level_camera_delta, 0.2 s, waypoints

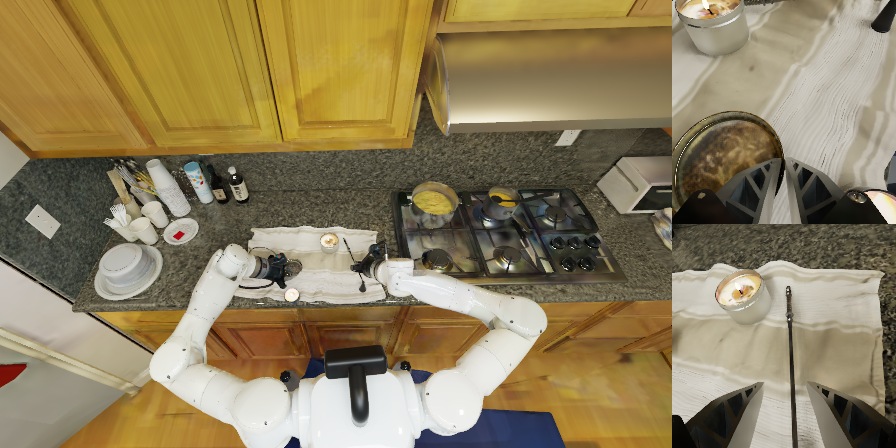R 70 1004 620, -33 72 61, 94 25 22, 30. L -188 1057 604, 58 77 28, 44 0 -90, 2. Camera 1116, -2 78 63, 100 2 0

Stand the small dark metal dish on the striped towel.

R500500500500500500501 L482500517500492500498
